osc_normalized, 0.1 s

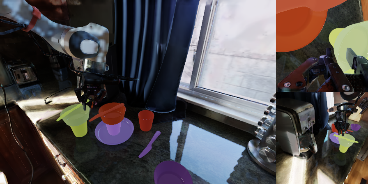R 454 106 135, -26 7 -96, -91 31 27, 32. Camera 204 -396 487, 68 57 -47, 64 -77 0

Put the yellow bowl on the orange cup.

[-0.003, 0.000, 0.003, 0.000, 0.000, 0.000, 0.28]
